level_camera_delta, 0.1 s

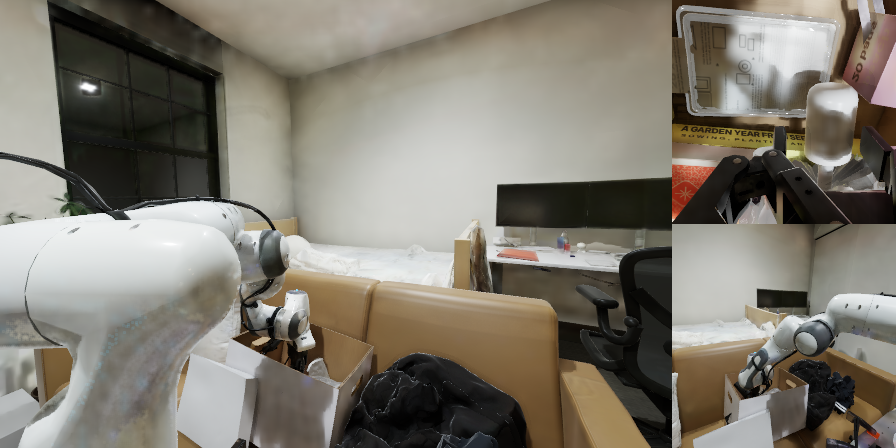R -148 654 938, -3 100 4, 24 -3 97, 55. Camera 721, 0 8 100, 100 1 0

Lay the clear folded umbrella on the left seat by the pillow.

R498519509502502500501
